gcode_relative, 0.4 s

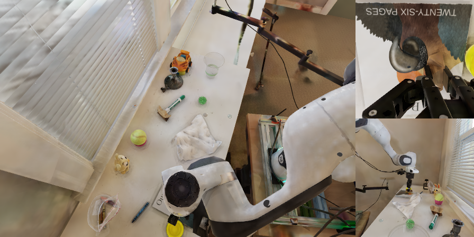R 477 221 40, -1 2 -100, 36 93 2, 20. Camera 486 267 799, 3 -45 -89, -100 -8 1

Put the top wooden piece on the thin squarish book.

G91 G1 X0.3 Y0.0 Z0.3 A0.0 B0.0 C0.0 S0.0
